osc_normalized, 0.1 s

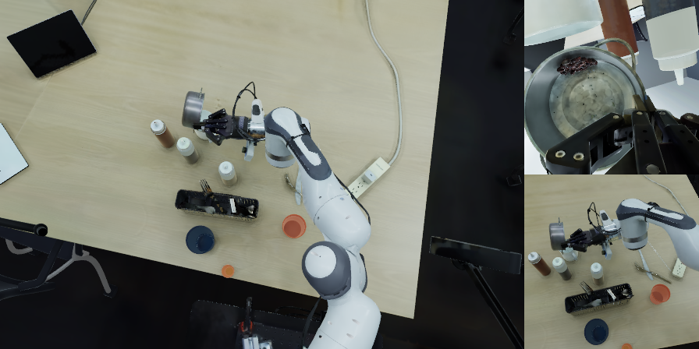R 700 392 176, -8 99 -7, -96 -6 28, 5. Camera 286 120 1284, 25 4 -97, 16 -99 0

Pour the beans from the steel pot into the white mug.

[0.002, -0.015, -0.005, 0.045, 0.000, 0.001, 1.00]
